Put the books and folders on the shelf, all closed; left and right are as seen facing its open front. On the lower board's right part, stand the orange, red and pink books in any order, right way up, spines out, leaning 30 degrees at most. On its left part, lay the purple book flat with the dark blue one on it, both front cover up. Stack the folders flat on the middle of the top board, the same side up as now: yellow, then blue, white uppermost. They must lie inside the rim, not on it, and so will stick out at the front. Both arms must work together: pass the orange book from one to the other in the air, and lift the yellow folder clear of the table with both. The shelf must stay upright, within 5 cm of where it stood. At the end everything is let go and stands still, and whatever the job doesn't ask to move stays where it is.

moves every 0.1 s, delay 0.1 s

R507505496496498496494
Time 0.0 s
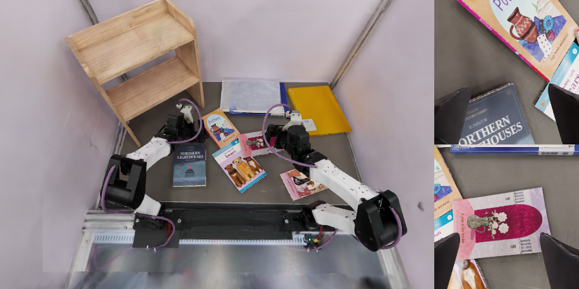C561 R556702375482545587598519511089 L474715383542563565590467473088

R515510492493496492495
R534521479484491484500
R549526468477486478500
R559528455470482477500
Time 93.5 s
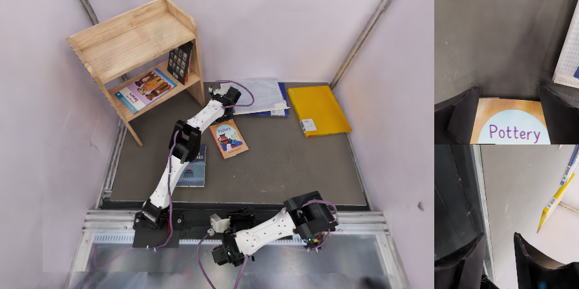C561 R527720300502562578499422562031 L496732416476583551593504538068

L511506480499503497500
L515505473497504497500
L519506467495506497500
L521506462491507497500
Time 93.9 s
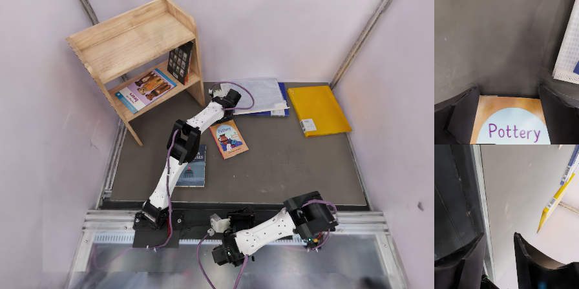C561 R527720300502562578499422562031 L497732414477581554593502537068

L521506460488507495500
L520507458485507495500
L518507456483507494500
L517507453482507494500
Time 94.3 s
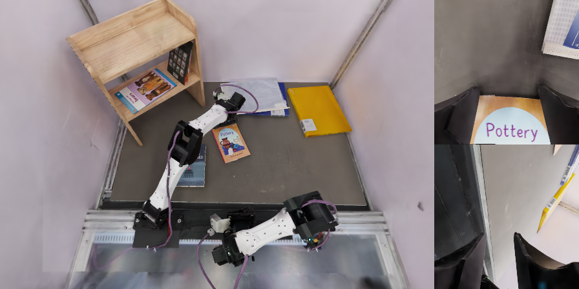C561 R527720300502562578499422562031 L502732409480583553594502533068

L518507450481508494500
L518507447482508495500
L516507446483508496500
L515507446485508497500
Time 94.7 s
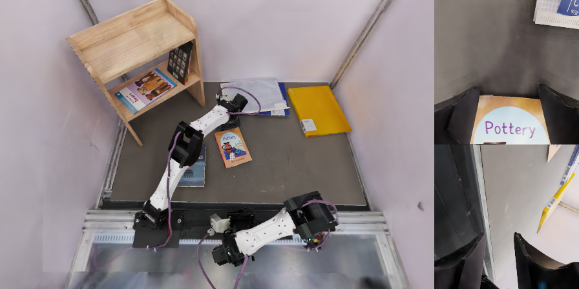C561 R527720300502562578499422562031 L506732403485587547596501529068

L514506447487508498500
L513506448489508498500
L512506449490507498500
L512506451491507498500
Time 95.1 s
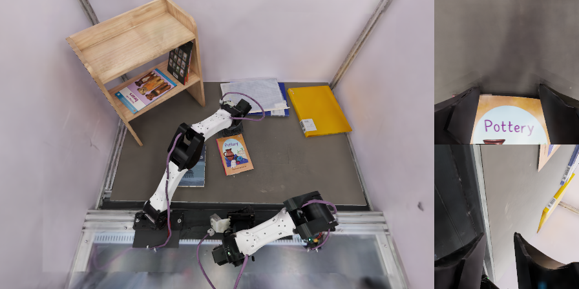C561 R527720300502562578499422562031 L509732394488589544597502523067

L512506453492507498500
L512506455492507498500
L511506455492507498500
L510506455492507499500
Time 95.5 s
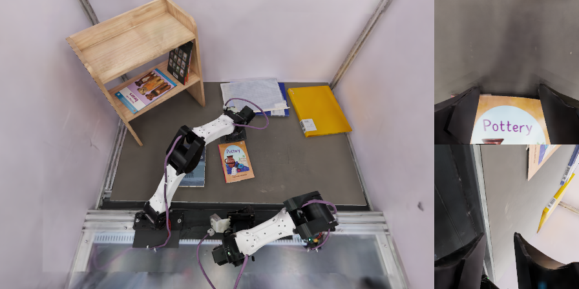C561 R527720300502562578499422562031 L512732386490590543598502519067

L509506454493507499500
L509506454493507499500
L508506453493507499500
L507506454493506499500
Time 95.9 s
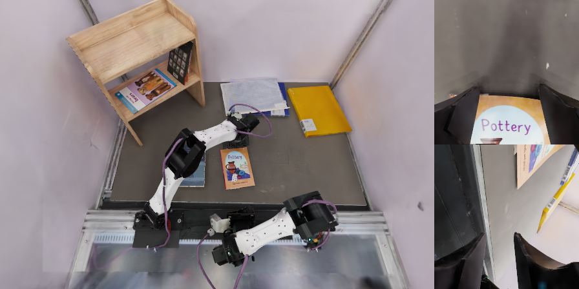C561 R527720300502562578499422562031 L516732377493590543599502512067

L505506454493506499500
L504506455493506499500
L503506455493506499500
L503506455493506500500
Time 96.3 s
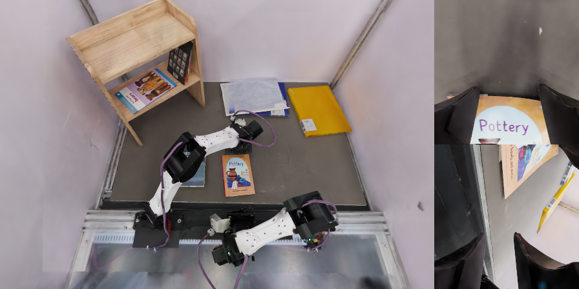C561 R527720300502562578499422562031 L518732369495590543600502507067

L502506454493506500500
L501506457493505500500
L499506460493504500500
L497505468493503500500
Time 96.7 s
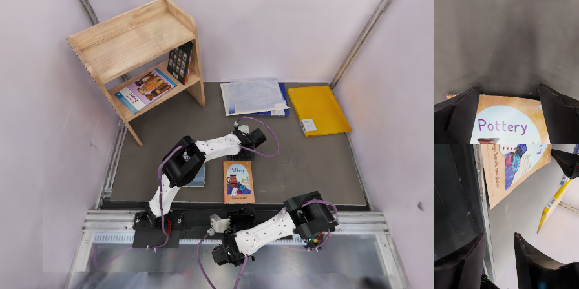C561 R527720300502562578499422562031 L521732361497590543600502501067

L496505473493502500500
L495504477493501500500
L494503478493501500500
L494501480493501500500
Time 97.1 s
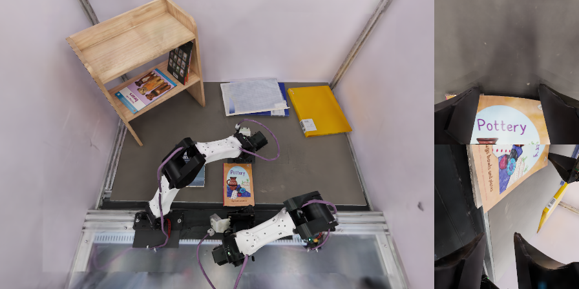C561 R527720300502562578499422562031 L521732358498590543600502500067

L494499481493501500500
L494495485493501500500
L494490488493501500500
L494479490493501500500
L496468492494501499500
L503456505497497488500
L508448515499494478500
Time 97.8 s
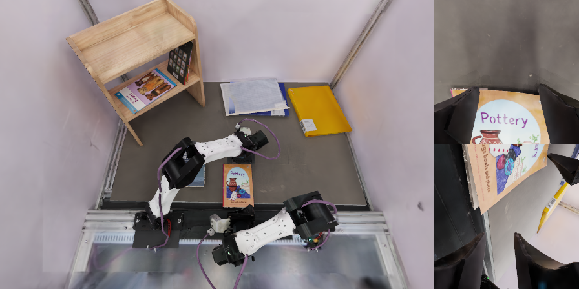C561 R527720300502562578499422562031 L521729357497592540600504499067

L513434529500491465500
L519421542502489454500
L526414547504490447474
L530412546506493444474
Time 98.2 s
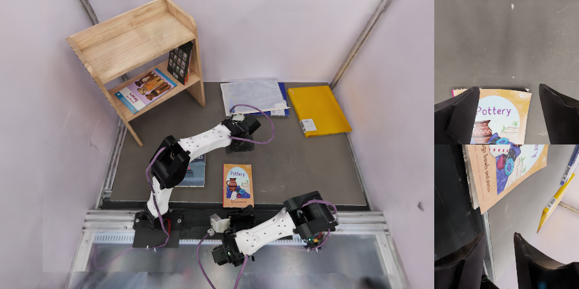C561 R527720300502562578499422562031 L522714366517589542597478508064

L531413541508499445481
L530413539509503445500
L526413535511507448500
L523410533514509451500
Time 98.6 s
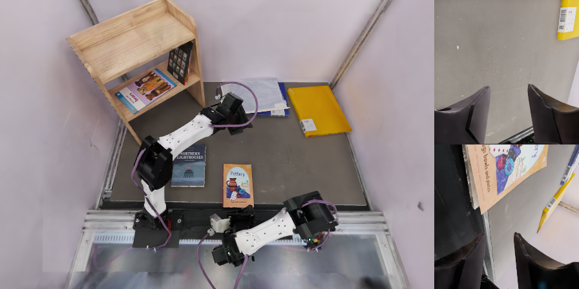C561 R527720300502562578499422562031 L527693382551570550576436512042

L519415524516510457500
L516419517517511462500
L512434508515510470500
L507446502512509477500
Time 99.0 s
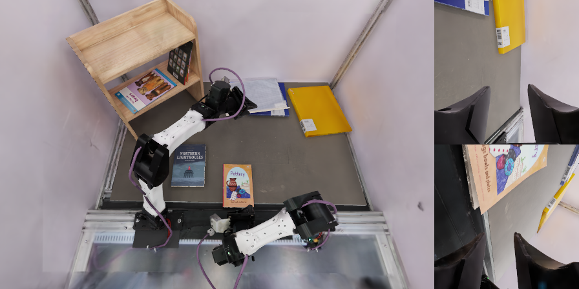C561 R527720300502562578499422562031 L532676393572542555550413501042

L504463497508507484500
L502474494505506489500
L501481493504505492500
L499485494503505494500
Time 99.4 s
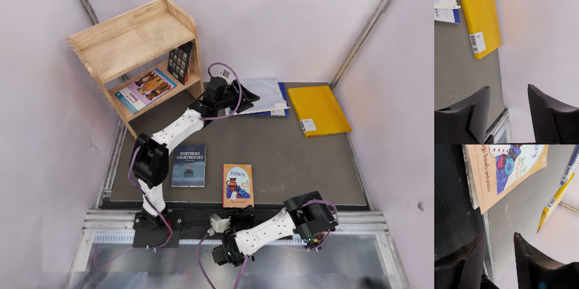C561 R527720300502562578499422562031 L534669395578530555539408495042

L499486494503504494500
L498487494503504494500
L498488495503503495500
L498487495503502496500
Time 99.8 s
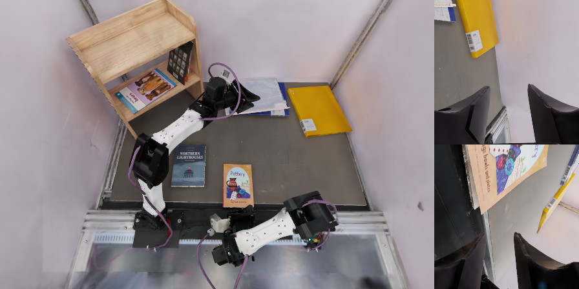C561 R527720300502562578499422562031 L534669394580528553537407494042

L499485496503501497500
L499486497503501498500
L499493499
hold
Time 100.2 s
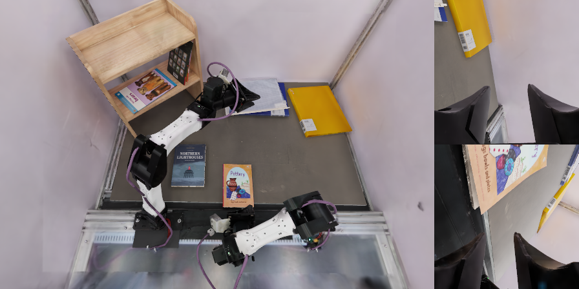C561 R527720300502562578499422562031 L533664393582524552533406490042

L500505502
L500505502
L500505502
L500505502
L500505502
L500505502
L500505501
L500505501
L501504501
L501504502
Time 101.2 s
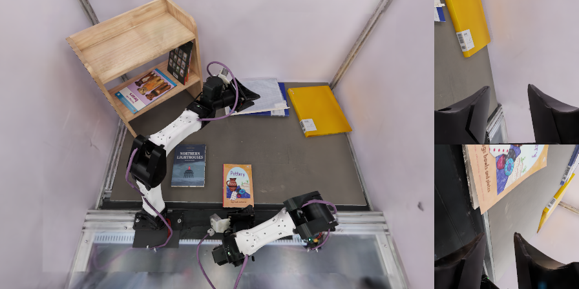C561 R527720300502562578499422562031 L533664393582524552533406490042

L501503502
L501502502
L501502501
hold
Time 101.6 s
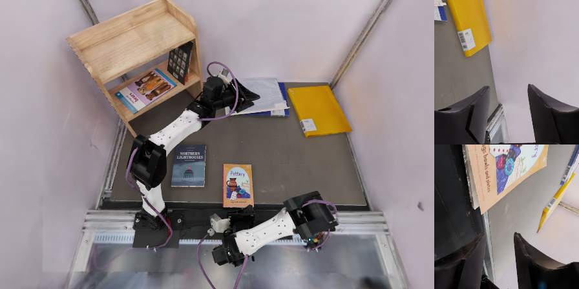C561 R527720300502562578499422562031 L533665393582524552534406491042

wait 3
L501498500
R493502502 L500498500
R485505505
R476515505 L500498500
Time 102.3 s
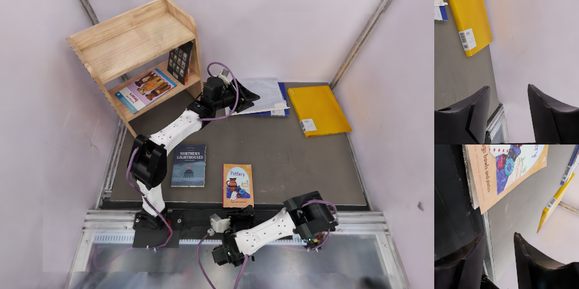C561 R527720300502562578498422562031 L533665393582525552534406491042

R468525505 L501498500
R470527505502499503500 L500498500
R475525506505498503500
R481518509506498504500 L500498500
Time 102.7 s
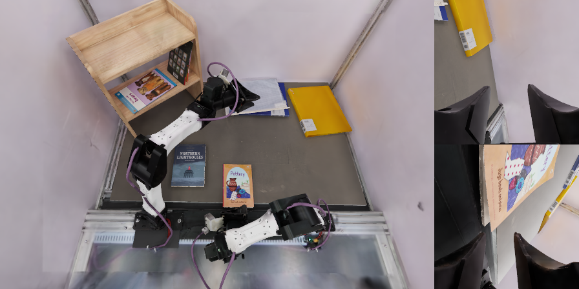C561 R522727301506562578497422562031 L533665393582525552534406491042

R484514512506498505500
R487511515504498506500
R489510516503498505500
R492512516502498504500
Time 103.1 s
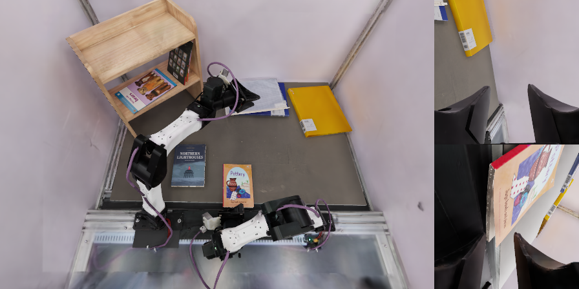C561 R519731304505559581497419559031 L533665393582525552534406491042

R495513516501499503500
R496512513501499503500
R496511512500499503500
R496509509500499503500
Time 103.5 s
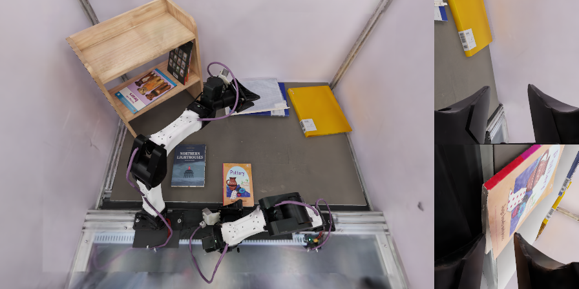C561 R518733309504557582497418557031 L533665393582525552534406491042

R497508507499499503500
R497505504499499503500
R497503502499499503500
R498497501498500504495
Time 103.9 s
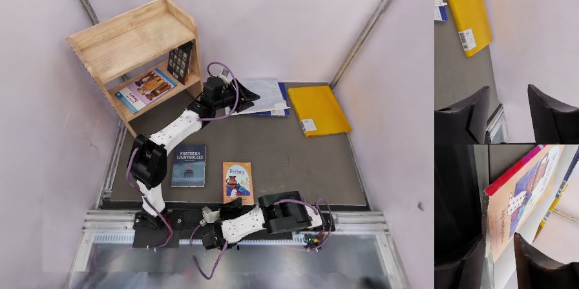C561 R518733311503556583495418556031 L533665393582525552534406491042

R498491500498501504495
R498485503502501504492
R498478505506500504495
R498473509513500503492
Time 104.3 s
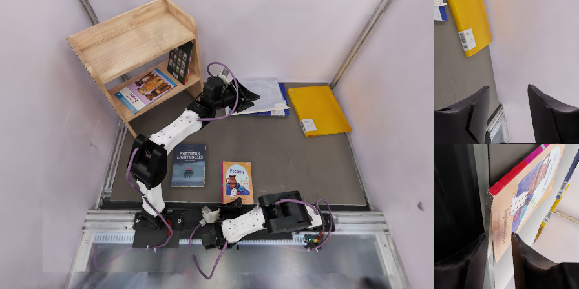C561 R518734311503557582497418557025 L533665393582525552534406491042

R498466513519499502494
R498463516526498501487
R498463520531497499490
R498472516526497499484
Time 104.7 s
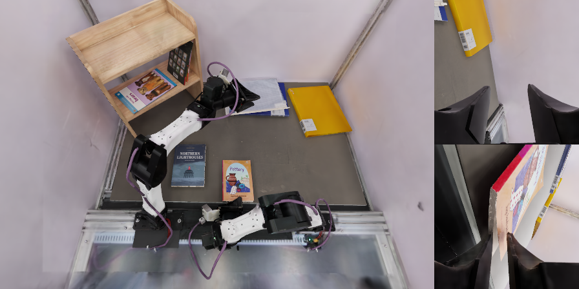C561 R518729313504548588500412548013 L533665393582525552534406491042

R497477512520497500490
R496478509514497502493
R494479507511497503494
R494478506510497502494
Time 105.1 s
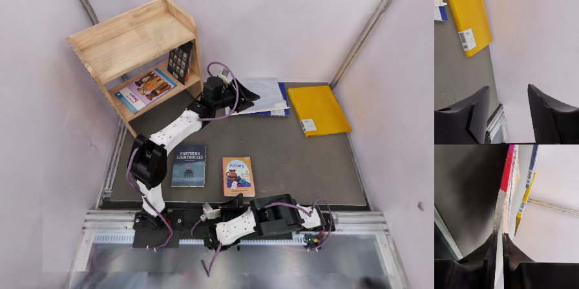C561 R519724316504533594498406533006 L533665393582525552534406491042

R494476506510497501495
R494469506510497501495
R494463507509497500495
R503462525506500501496
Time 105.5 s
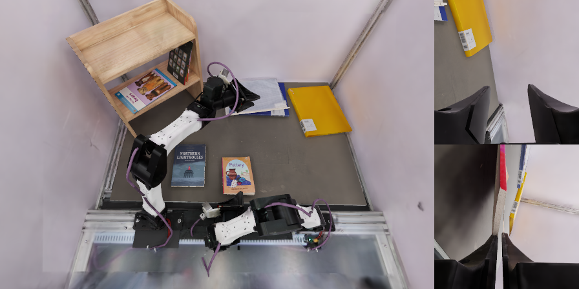C561 R519720317504527596499404527005 L533665393582525552534406491042

R511462544502503502496
R522460563501507506496
R526459572501508510496
R523462569503507513496
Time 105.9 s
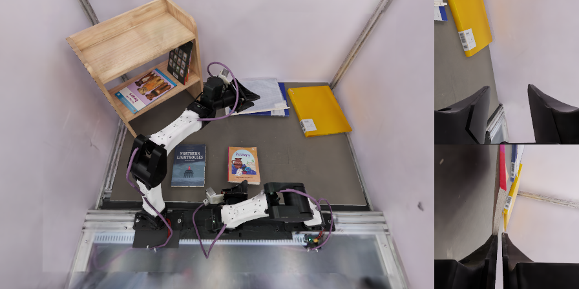C561 R525712330512529595503404529005 L533665393582525552534406491042

R519466564506506513496
R516465560508505515496
R516464559509505517496
R518461559511502519496
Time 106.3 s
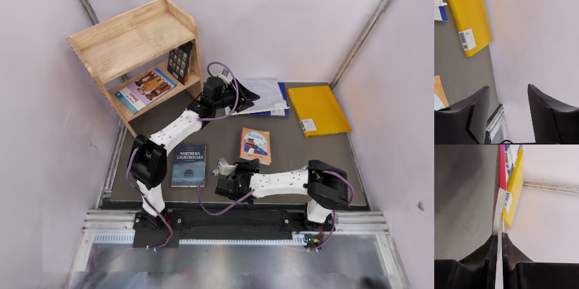C561 R537704349519532593517406529005 L533665393582525552534406491042

R519460559511499521496
R519458558515492521496
R517453558518486521496
R516447556525477517496
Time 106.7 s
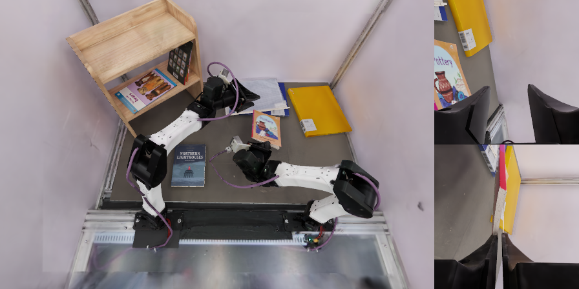C561 R549697366520529594530407522005 L533665393582525552534406491042

R515438555532470514496
R506431544537464508496
R497425535541460502496
R485423521540461498496
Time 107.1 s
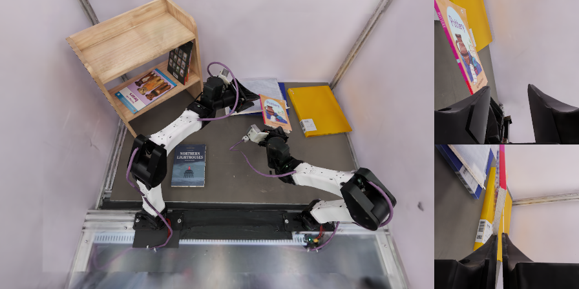C561 R562692381503517599534407515005 L533665393582525552534406491042

R478424510539463496496
R475431500534469496496
R478440495530475497496
R482450492524482499496
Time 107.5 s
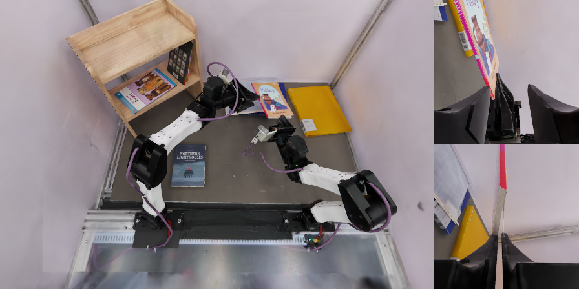C561 R561683387476498597526404504005 L533665393582525552534406491042

R486458492520487501496
R489463492517491503496
R493467492515494503496
R496469492514495504496
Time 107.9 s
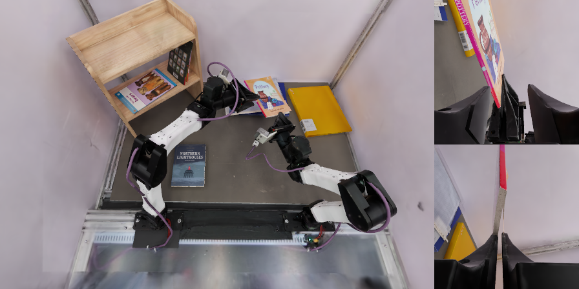C561 R558679387467492594523403500005 L533665393582524552534406491042

R497471493513496504496
R497471493513497504496
R499472495512498504496
R500475496510499504496
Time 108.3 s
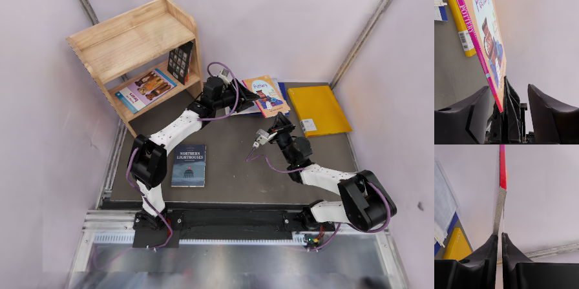C561 R557677386464489593523403498005 L533665393582524552534406491042

R501481497508500504496
R502486497505500503496
R502491498503501502496
R501496499
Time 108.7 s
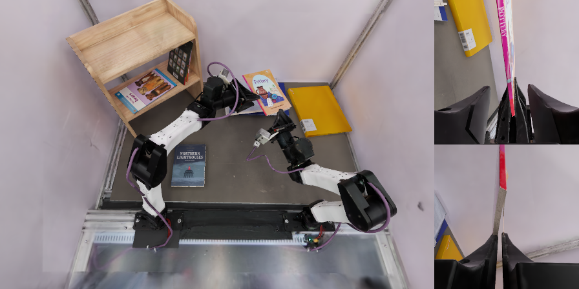C561 R556672385463480591526404490005 L533665393582524552534406491042

hold
R501502501
R502502501
R501502501
R501502501
R500502501
R500502501
R500502501
R501502501
R501502501
R501502501
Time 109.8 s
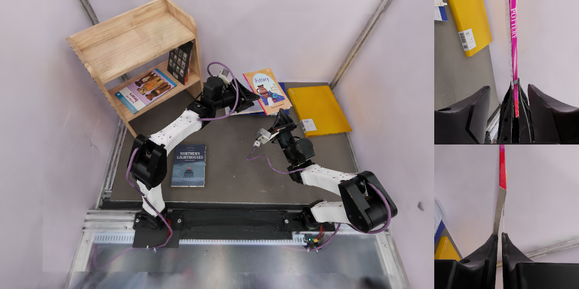C561 R557671385463479591527404489005 L533665393582524552534406491042

hold
hold
hold
hold
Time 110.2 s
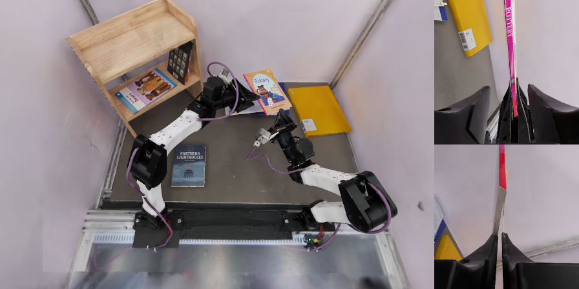C561 R557671385463480591526404490005 L533665393582524552534406490042

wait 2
L506500507500498498500
L511499514500496497500
L517499521500495496500
L520504525500494496500
L518509521498494497500
L517510515498495497500
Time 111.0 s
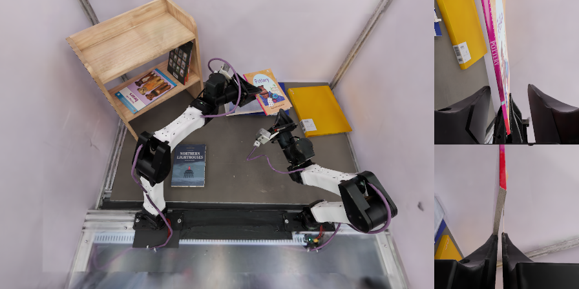C561 R557671385463480591526404490005 L536662400580520557531406489042

L513507507498497498482
L510503503498499498482
L508503500498500499487
L507505499
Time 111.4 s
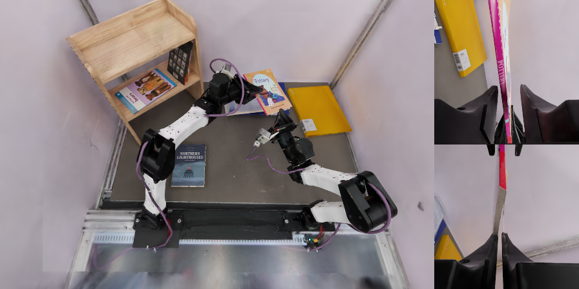C561 R557671385463480591526404490005 L538663403578518559530405490024

L507508499
L507509499
L507509499498500500475
L505506498498500500475
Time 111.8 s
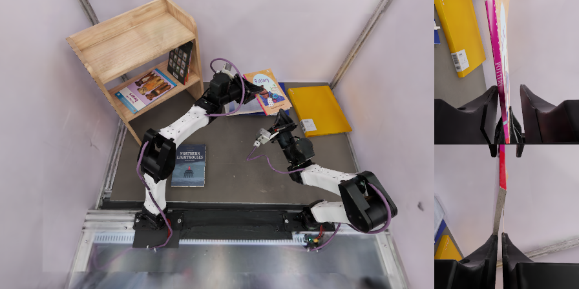C561 R557671385463480591526404490005 L539664403578519559529405491019

L502502499499500500485
L501501499500500500495
L501501498500500500495
L501500499500500500495
R499500500500499500522 L501501499
R499500500500499500522
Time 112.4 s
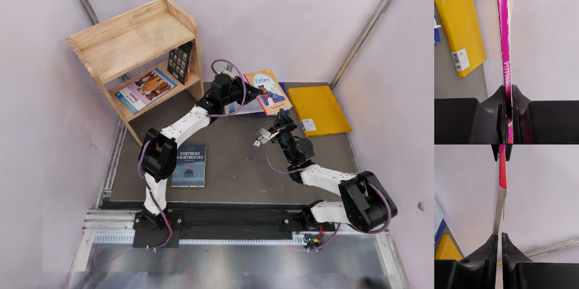C561 R557671385464480591527404490005 L539665403578519559529405492005

R499500500500499500519
hold
L497501502
L496501502
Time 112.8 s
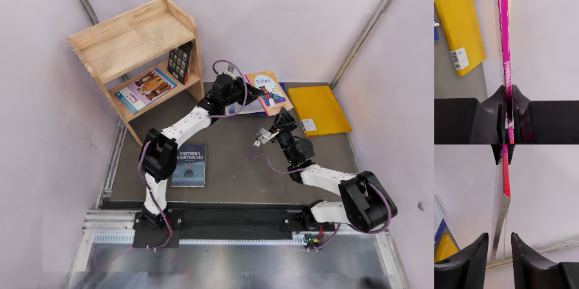C561 R557671385464480591527404490025 L541665402579519559529405492005

L497500502
R502501493500500500506 L497501501
R504503487500500500506
R509507477500500500505
R513516470
R517528481491500506500 L496500501504498503495
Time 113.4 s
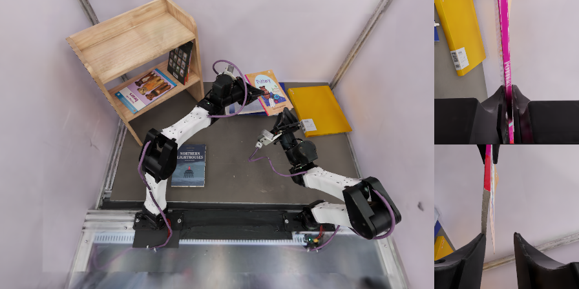C561 R559669381464476590528405486031 L541665402579519559529405492005

R519533496486499513500 L493500503508496506495
R525548512476499526500 L485498506519490514495
R531564519467498535500 L478494508529485520495
R532573519462497544494 L467486510539479528495
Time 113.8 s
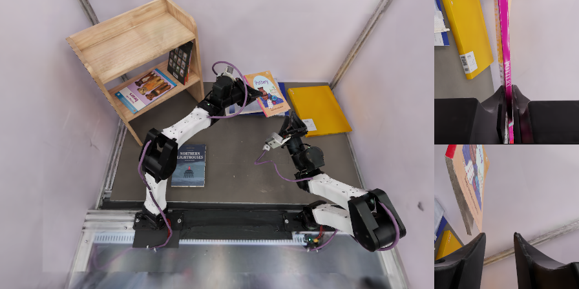C561 R566671379469475592542410490031 L539669404574522563537408488005

R530575516460497550494 L462472509546476533495
R526572512461498554495 L457460509548473538495
R523568510462500557500 L452456510548470540495
R521561509464502558500 L444459510543466544495
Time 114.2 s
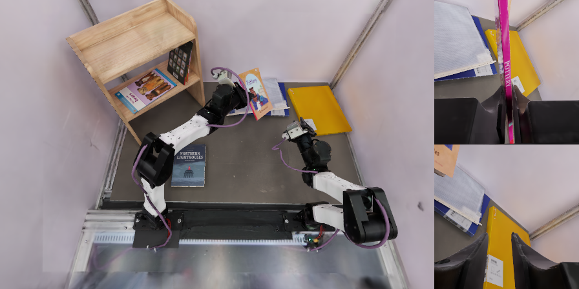C561 R580687384478492597576437512026 L530671406555517582568433469005

R521554508466504559500 L438465508539462546495
R520549505468507560500 L432467504532459547495
R520547503469509560500 L427466499527456547495
R518546500470511560500 L422463492520453547495
